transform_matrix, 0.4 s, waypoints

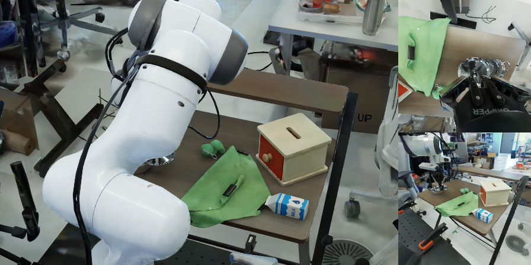R 585 246 71, -1 1 -100, -24 97 1, 17. Camera -612 -423 1129, 74 33 -59, 41 -91 0
matrix: -0.970 -0.243 -0.011 0.585 -0.243 0.970 0.006 0.246 0.009 0.008 -1.000 0.071; gripper: 0.017

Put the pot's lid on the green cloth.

matrix: -0.996 0.085 0.001 0.565 0.085 0.996 -0.001 0.128 -0.001 -0.001 -1.000 0.075; gripper: 0.000
